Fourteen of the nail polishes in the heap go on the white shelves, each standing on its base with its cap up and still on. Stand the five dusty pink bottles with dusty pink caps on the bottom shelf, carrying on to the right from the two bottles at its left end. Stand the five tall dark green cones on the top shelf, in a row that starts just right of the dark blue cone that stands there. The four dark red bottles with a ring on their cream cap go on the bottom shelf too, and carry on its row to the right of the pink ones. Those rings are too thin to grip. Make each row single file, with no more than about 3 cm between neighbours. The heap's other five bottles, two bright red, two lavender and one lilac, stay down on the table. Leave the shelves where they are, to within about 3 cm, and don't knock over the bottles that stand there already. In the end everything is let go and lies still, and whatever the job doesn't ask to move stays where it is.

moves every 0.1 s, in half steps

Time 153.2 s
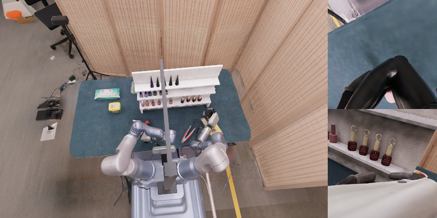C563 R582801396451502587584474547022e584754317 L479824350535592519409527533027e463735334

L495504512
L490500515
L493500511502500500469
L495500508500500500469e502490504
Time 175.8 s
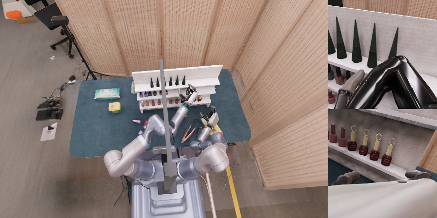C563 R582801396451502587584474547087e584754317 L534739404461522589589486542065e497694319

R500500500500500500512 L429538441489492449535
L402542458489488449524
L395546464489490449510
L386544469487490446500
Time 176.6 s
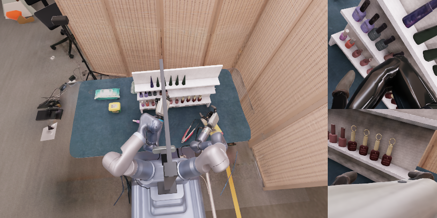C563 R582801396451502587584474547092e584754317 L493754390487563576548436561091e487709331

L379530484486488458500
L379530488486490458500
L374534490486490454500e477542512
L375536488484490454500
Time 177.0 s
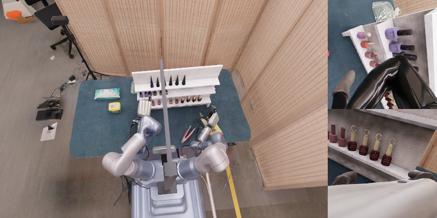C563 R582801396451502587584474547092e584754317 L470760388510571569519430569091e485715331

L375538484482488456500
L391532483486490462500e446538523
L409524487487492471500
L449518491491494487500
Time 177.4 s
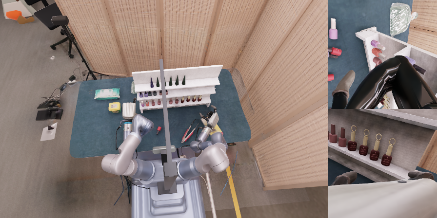C563 R582801396451502587584474547092e584754317 L451765385525573563498435576091e475722335

L478508496
hold
hold
hold
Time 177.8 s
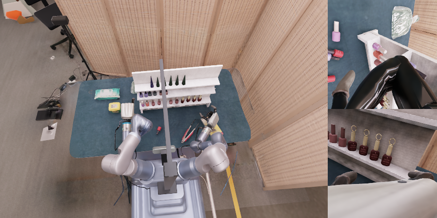C563 R582801396451502587584474547092e584754317 L449765385525574563497436576091e474722336

hold
hold
hold
hold
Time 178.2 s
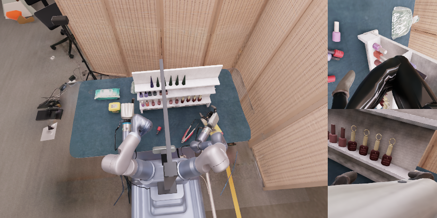C563 R582801396451502587584474547092e584754317 L449766385525574563496436577091e474722336

hold
hold
hold
hold
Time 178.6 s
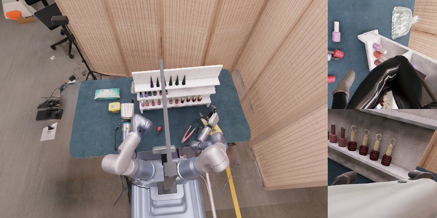C563 R582801396451502587584474547092e584754317 L449766385525574563496436576092e474722336

done
